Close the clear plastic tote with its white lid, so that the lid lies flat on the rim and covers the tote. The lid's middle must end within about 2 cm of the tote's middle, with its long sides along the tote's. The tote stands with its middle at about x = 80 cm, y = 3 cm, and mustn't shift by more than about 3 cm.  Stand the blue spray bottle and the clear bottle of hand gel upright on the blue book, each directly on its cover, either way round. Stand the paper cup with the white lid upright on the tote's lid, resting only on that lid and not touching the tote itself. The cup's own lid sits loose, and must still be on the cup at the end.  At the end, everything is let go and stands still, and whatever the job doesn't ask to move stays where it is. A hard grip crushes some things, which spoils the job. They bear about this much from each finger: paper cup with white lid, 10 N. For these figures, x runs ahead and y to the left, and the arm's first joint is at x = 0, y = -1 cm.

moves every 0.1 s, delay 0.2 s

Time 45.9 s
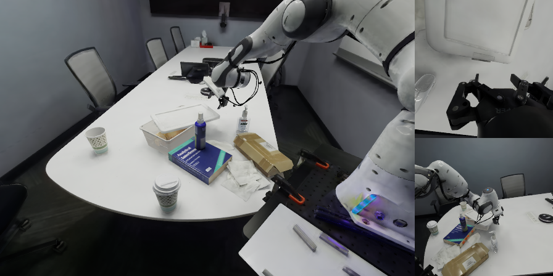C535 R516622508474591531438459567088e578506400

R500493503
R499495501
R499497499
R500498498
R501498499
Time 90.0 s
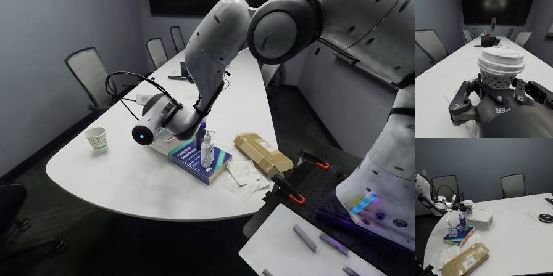C535 R457608452502527596600499498077e538509358

R491511501499498501511
R492507494499498501508
R493505486
R493503475
R495501465
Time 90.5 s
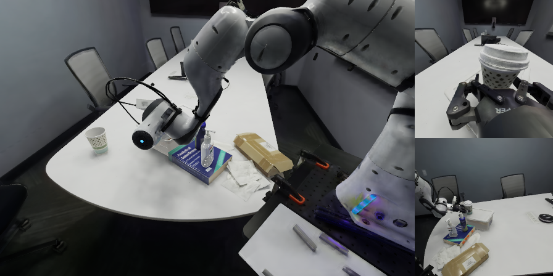C535 R456611452502527596600499498088e538513358

R498489457
R502476452
R505466453
R508462456
R511472469
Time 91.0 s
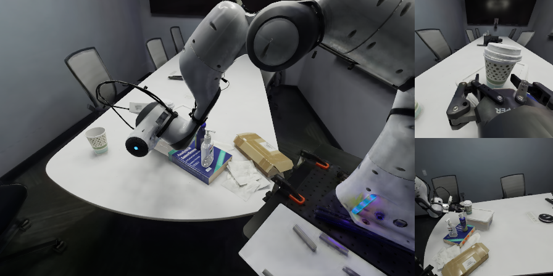C535 R452609440499526596600499501088e537510354

R514484481
R514495491
R514502495
R511503496
R509503496
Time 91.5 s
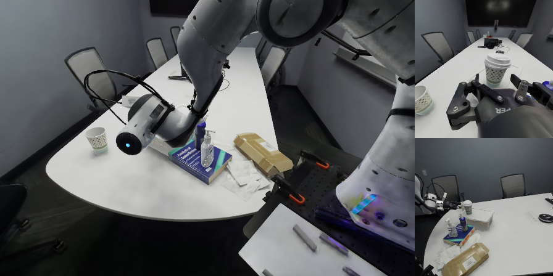C535 R452599432499527596600499501088e537500349

R507501497
R504499498
R501498498
R499499499
R498500499
